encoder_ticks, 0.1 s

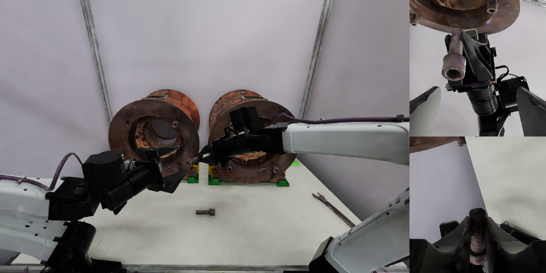R joints 46 72 56 -14 -6 83, 244 14 236, 54 69 -48, -25 -41 -87, 13. L joints -72 36 16 19 -43 -106, 174 70 256, 88 -48 1, 12 24 96, 73. Camera -238 -42 500, 93 8 -37, 9 -100 0
2568,2870,2691,1886,1978,2996,13,1232,2453,2231,2270,1559,839,73

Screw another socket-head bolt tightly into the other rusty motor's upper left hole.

2567,2860,2694,1910,1978,2997,0,1232,2453,2231,2270,1559,839,74
